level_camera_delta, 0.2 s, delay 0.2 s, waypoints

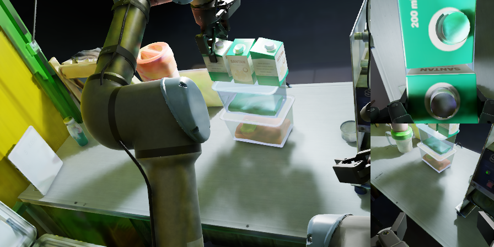R 142 509 461, -25 62 74, 95 0 32, 88. L -77 557 1003, 0 100 0, -54 0 -84, 72. Camera 866, -20 60 77, 95 32 0

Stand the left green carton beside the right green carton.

R500500500500500500499 L501501499501500500460
